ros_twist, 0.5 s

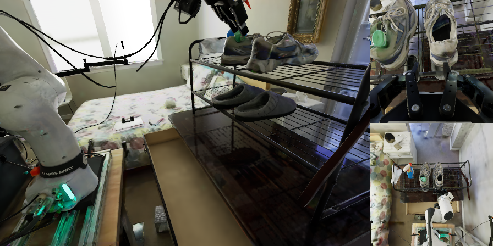R 593 -20 445, 64 16 -75, 3 -98 -18, 48. Camera 280 -556 444, 20 88 -44, 96 -26 -9

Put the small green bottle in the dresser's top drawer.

twist: {linear: {x: 0.044, y: 0.102, z: 0.032}, angular: {x: 0.46, y: 0.06, z: -0.03}}
gripper: {position: 0.045}
